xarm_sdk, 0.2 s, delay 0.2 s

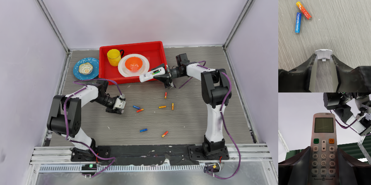R 388 -42 175, -17 98 -10, -99 -17 1, 47. L 232 151 43, -16 -72 -67, -95 29 -9, 26. Camera -176 18 947, 50 3 -86, -1 -100 -4
right.set_servo_cartesian([388.1, -42.5, 174.7, 176.4, 84.4, -84.0])
right.set_gripper_position(453)
left.set_servo_cartesian([232.0, 150.8, 42.7, -172.0, -47.3, -113.1])
left.set_gripper_position(256)

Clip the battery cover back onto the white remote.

right.set_gripper_position(348)
left.set_servo_cartesian([237.3, 145.2, 48.2, -168.5, -65.3, -102.7])
left.set_gripper_position(156)
